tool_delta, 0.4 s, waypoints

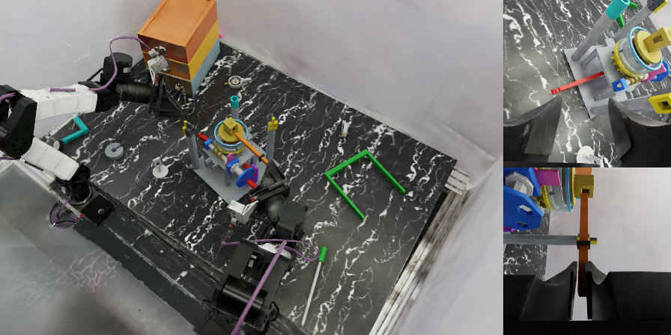R 48 910 560, -45 0 89, -1 -100 0, 12. L -200 946 777, 94 33 12, 28 -50 -82, 60. Camera 1105, 1 85 53, 100 -1 0

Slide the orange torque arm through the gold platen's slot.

R495499505500499501488 L499500500500500501499
